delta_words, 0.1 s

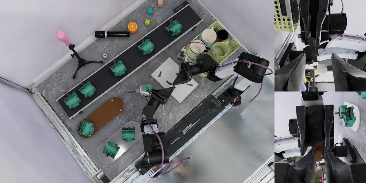R 193 1237 291, -96 2 -27, 3 100 -2, 13. L 172 1228 253, 52 1 86, 0 -100 1, 38. Camera 1402, 0 98 19, 100 0 0

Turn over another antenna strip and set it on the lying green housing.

R right 0 tipaway 0 close 2 L right 6 down 4 away 6 tipnear 1 close 1
